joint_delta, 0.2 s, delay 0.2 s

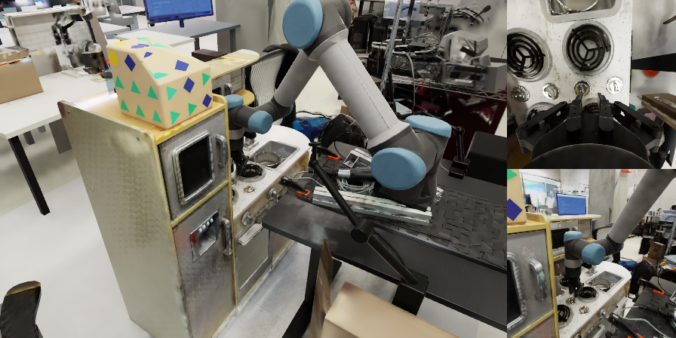R joints -187 -44 103 -149 -90 87, 617 64 140, 0 0 -100, -100 7 0, 29. Camera -86 940 869, 48 -69 -54, -82 -57 0

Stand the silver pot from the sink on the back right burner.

R500501499501502502501
